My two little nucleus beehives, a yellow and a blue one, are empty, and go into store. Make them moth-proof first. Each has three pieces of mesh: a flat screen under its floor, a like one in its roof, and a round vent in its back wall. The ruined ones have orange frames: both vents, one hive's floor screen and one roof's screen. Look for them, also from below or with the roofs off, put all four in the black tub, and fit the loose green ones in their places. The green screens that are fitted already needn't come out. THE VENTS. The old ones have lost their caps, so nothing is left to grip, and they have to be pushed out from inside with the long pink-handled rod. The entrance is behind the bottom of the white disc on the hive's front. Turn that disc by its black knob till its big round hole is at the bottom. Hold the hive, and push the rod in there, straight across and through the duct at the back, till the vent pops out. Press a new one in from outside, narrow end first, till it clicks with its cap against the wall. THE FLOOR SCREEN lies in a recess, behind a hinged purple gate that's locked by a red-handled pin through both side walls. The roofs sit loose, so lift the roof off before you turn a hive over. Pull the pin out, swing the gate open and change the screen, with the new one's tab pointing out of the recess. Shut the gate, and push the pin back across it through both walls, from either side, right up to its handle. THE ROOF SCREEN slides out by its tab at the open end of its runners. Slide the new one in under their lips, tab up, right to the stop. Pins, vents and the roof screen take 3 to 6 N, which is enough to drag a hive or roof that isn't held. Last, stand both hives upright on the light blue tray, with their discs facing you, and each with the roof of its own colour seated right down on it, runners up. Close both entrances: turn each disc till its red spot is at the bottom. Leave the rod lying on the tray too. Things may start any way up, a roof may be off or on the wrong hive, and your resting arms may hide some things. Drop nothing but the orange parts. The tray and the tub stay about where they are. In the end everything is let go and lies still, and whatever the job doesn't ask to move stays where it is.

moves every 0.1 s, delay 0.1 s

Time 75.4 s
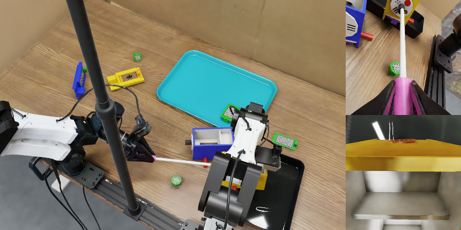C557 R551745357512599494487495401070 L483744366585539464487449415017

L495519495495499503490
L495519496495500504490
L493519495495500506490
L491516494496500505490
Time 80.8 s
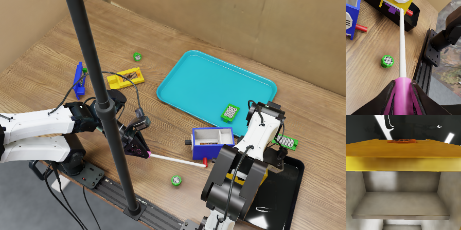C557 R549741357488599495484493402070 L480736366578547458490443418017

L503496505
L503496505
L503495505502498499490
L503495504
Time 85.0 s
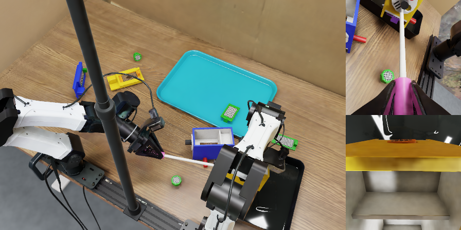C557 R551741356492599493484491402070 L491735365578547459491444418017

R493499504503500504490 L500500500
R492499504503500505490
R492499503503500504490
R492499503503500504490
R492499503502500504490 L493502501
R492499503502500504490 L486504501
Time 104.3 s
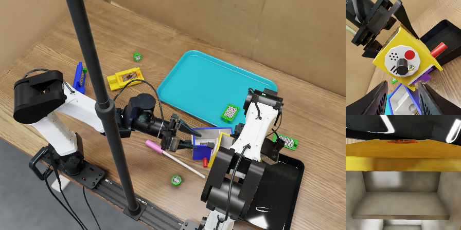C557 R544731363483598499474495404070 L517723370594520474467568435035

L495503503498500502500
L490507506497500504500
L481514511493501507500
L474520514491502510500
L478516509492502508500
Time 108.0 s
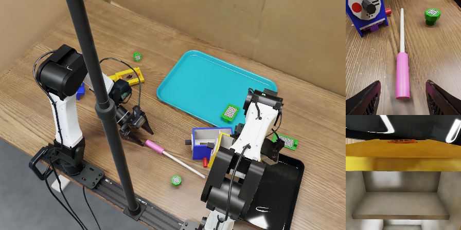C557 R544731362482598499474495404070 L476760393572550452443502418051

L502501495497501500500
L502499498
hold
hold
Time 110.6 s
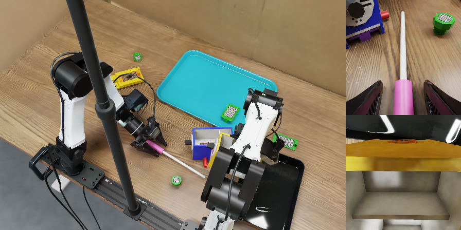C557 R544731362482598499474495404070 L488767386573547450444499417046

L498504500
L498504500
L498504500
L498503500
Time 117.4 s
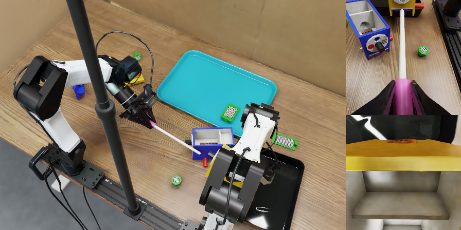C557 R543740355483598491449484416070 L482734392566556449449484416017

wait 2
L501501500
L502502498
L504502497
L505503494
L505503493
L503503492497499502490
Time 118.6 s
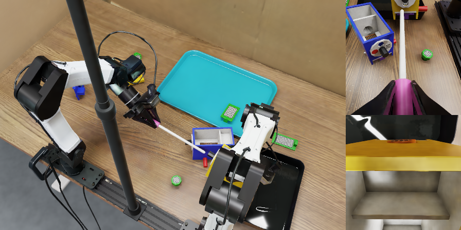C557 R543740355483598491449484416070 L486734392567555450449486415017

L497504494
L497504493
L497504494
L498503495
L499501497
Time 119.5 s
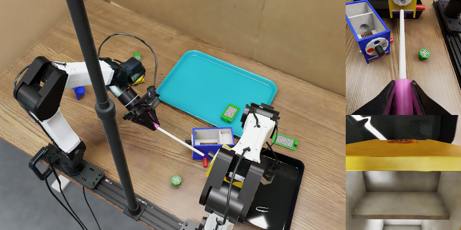C557 R543740355483598491449484416070 L485735390566555449449484416017

L502501498
L505501497
L505501496
L505500496
L506501496
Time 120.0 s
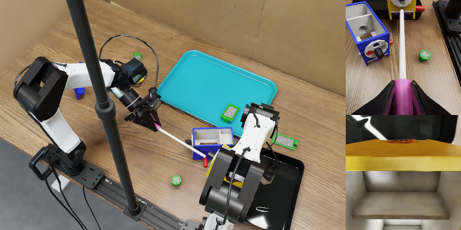C557 R543740355483598491449484416070 L487735389566555449448485416017

L505501496
L505500496
L506499497
L504499499
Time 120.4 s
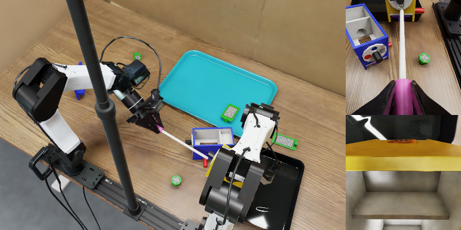C557 R543740355483598491449484416070 L489735387566555449448484416017

L504499499
L505498499
L505499500
L503500501
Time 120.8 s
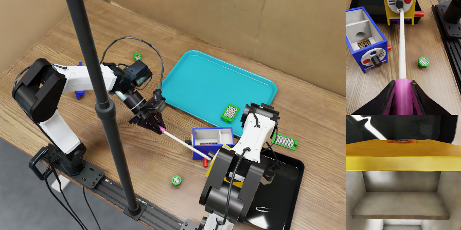C557 R543740355483598491449484416070 L490735386566554448448484416017

L501501503
L500501503
L500501503
L500501503
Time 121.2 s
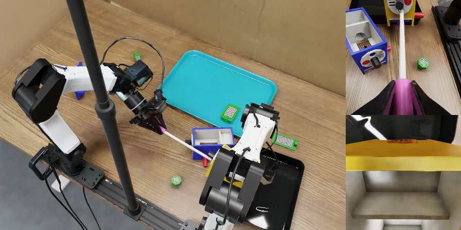C557 R543740355483598491449484416070 L491734386566554448448483416017

L500501503
L500501503
L501500502
L501499502
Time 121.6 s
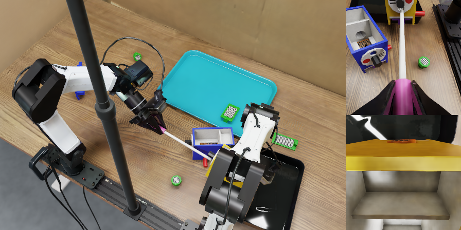C557 R543740355483598491449484416070 L490735386566555449449483416017

L501499502
L501499501
L501499501
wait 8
L503499499
L504499498
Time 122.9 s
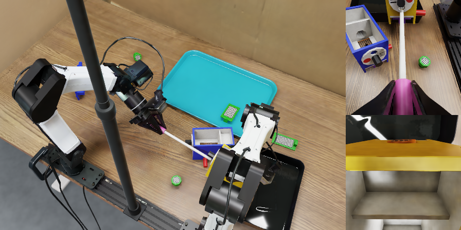C557 R543740355483598491449484416070 L491735387566555449449484416017

L505500496
L505501495
L505502494
L505502494
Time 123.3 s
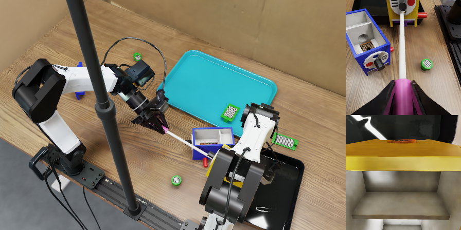C557 R543740355483598491449484416070 L493734386567555450449485416017

L505504494
L505504493498499502490
L504504493498499503490
L504505492497499503490
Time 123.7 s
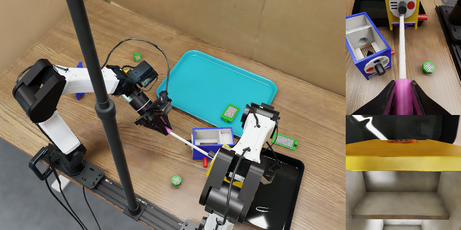C557 R543740355483598492449484416070 L495734385567555450448486415017

L504505492497499503490
L504506493497499502490
L501506494497499502490
L499506496497499502490
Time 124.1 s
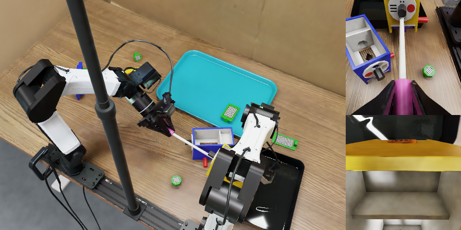C557 R543740355483598492449485416070 L497734384567556450448486415017

L497506496497500503490
L497506497497500502490
L498506497
L498506497498500502490
L497506497498500502490
L498506497
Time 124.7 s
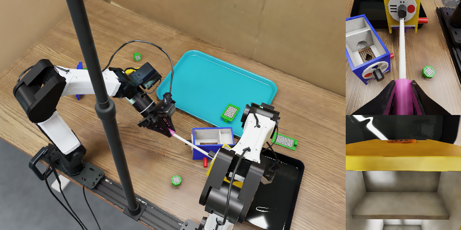C557 R543740355483598492449485416070 L498734384567556450449486415017

L498505497
L498504497
L498503498
L499501498
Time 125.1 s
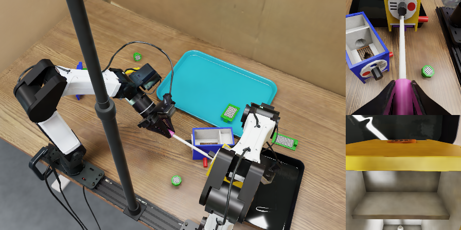C557 R543740355483598492449484416070 L497735383566556450449484415017

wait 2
L502501497
L505502496
L511503493
L516503491
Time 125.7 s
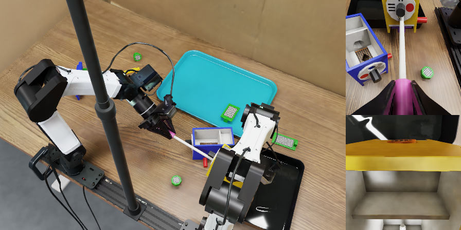C557 R543740355483598492449484416070 L498735382566555449448485416017

L520504488
L524505486499498503490
L525505485499497503490
L526505486498497503490
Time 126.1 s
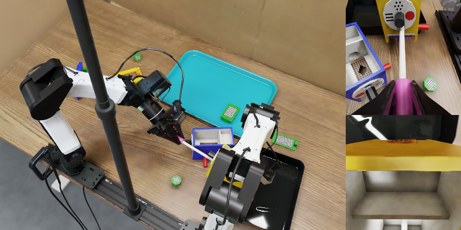C557 R543740355483598492449484416070 L506736377566554449447486417017

L524504488499497503490
L523503489499497503490
L521501491500498503490
L519501492500498502490
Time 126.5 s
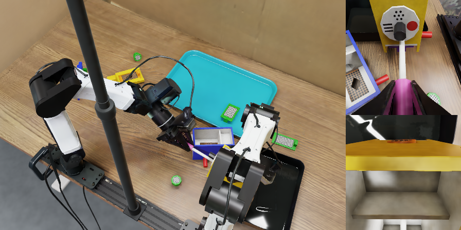C557 R544740354484598490449484415070 L513738372566554448448484416017

L518501494
L517501494
L517501495
L515501496
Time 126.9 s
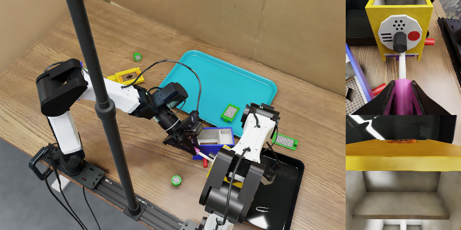C557 R544740354484598490449483416070 L518739369566554448448482416017

L514501497
L514501497
L513501497
L511501498
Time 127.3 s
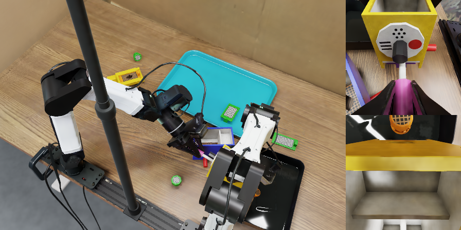C557 R543740354484598491449484416070 L520739368566554448448482416017

L510501499
L509501499
L508501500
L507501500
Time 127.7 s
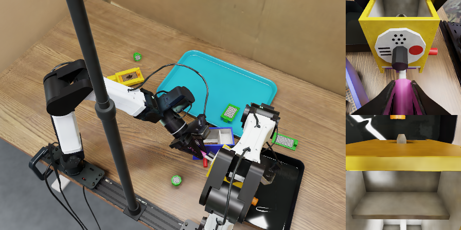C557 R543740355483598491449484416070 L522739367566554448448482416017

L506501501
L506500501
L505501501
L506500501
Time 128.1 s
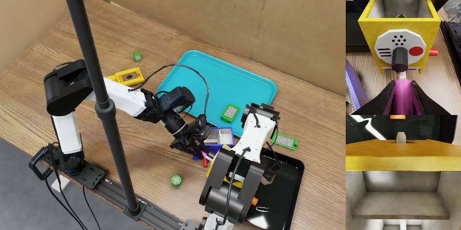C557 R543740355483598491449484416070 L522739367566554448448482416017

L504500502
L503500503
L501500503
L501500503
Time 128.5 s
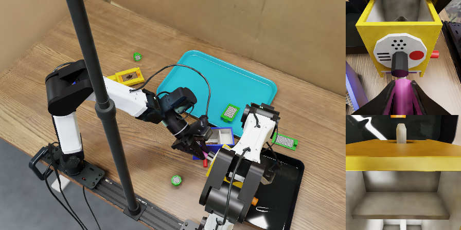C557 R543740355483598491449484416070 L523739366566555448448483416017

L501500503
L501500503
L501500502
hold
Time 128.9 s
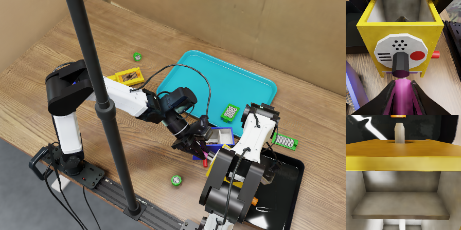C557 R543740355483598492449484416070 L523739367566555449449483416017

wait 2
L489502504500500501490
L478505507499500502490
L472504509
L469502511
L465502513
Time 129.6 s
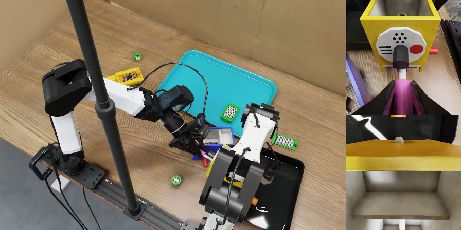C557 R543740355483598492449484416070 L519739369566556449449482416017

L462501515
L457500518
L455499518
L454498518500502497490
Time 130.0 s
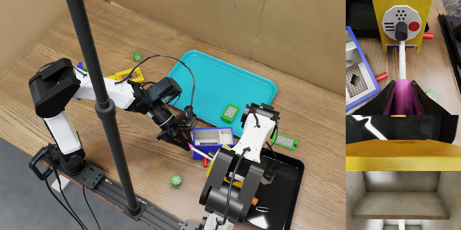C557 R543740355483598492449484416070 L510738374565557449451480415017

L455496518501503496490
L468496511501503495490
L475489514504504491490
L475483519505503490490
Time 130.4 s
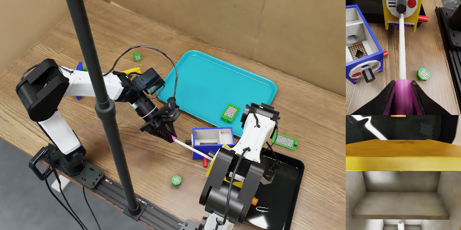C557 R543741355483598492449484416070 L497737381564557448452477415017

L479480519506503489490
L482483524507503489490
L480486528505502490490
L487487523504502489490
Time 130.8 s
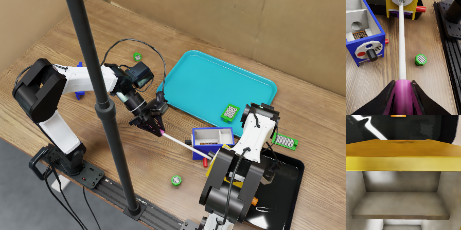C557 R543741355483598492449484416070 L487736388563559449455475415017

L497487528505502487490
L504484534505501487490
L505485530504500487490
L513486530504499488490
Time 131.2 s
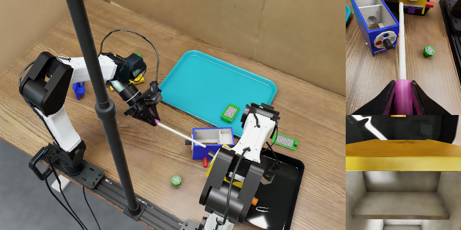C557 R543741355483598492449484416070 L485736397565558451454479414017

L518486531503497489490
L523486537501495489490
L518486530500495491490
L519488529499495492490
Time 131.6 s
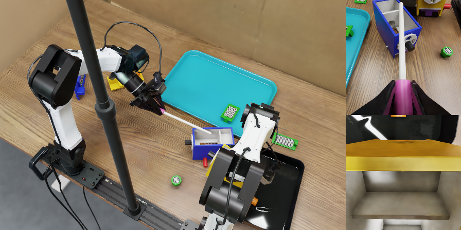C557 R543741355483598492449484416070 L490736407569558456455485412017

L522489532499495491490
L524490536499495491490
L523493536499494493490
L522495538500494494490
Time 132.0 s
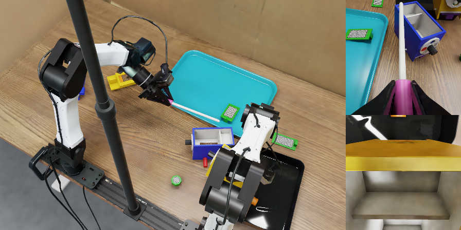C557 R543741355483598492449484416070 L498737418573556461459489409017

L522497539500493495490
L514496528500495495490
L514497528499495495490
L517496533500495494490
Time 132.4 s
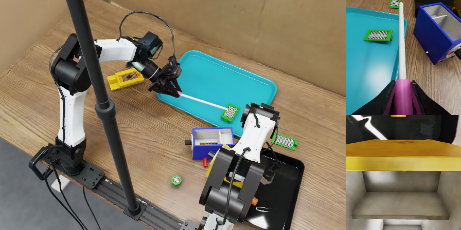C557 R543741355483598492449484416070 L504739428575556465463491407017

L522497540501494494490
L521499540500494494490
L521500540499494494490
L520501540499494494490
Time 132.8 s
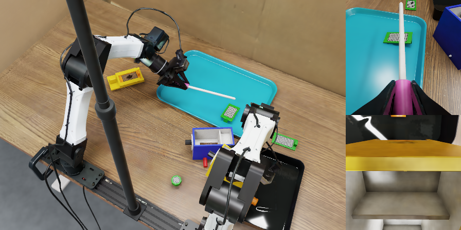C557 R543741355483598492449484416070 L512742439578555470468495406017

L519502540499494494490
L519502540500494494490
L519503540500494494490
L519505539500494495490
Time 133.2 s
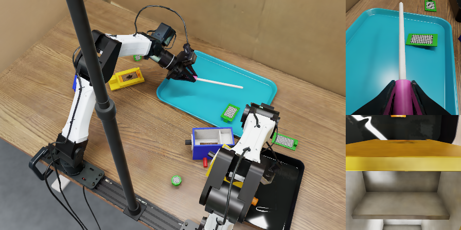C557 R543741355483598492449484416070 L519746451581553476473497404017

L518507539499494495490
L516507537499494495490
L513509532499495495490
L509510526499496496490
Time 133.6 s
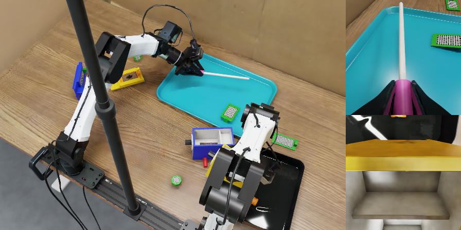C557 R543740355483598492449484416070 L527752463584551482479499402017

L506509522500497496490
L504505518500498496490
L502502514500499496490
L500501511500499496490
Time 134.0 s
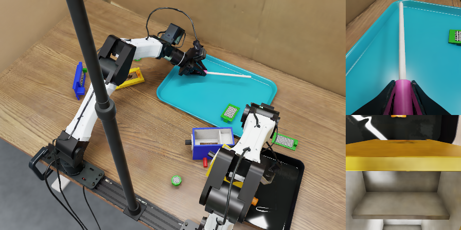C557 R543740355483598492449484416070 L530757467585551484482498402017

L499500510501500495490
L498501509500500496490
L498501508500500496490
L498500508500500496490
